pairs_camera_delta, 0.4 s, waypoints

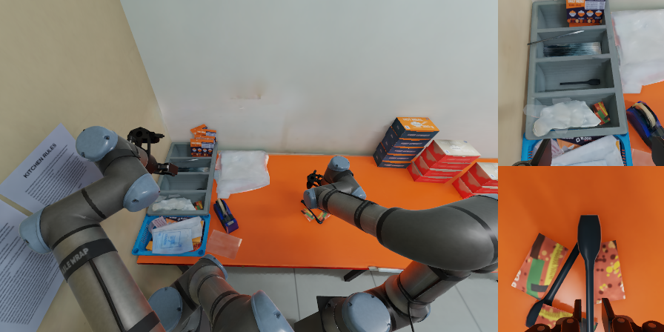R 360 194 1059, 0 66 75, 48 -66 58, 22. L -307 26 729, 4 24 97, 100 2 -4, 88. Camera 975, 0 -66 -75

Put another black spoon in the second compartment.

R: position x=+2 y=+21 z=+23 grip=-1 | L: grip=+1
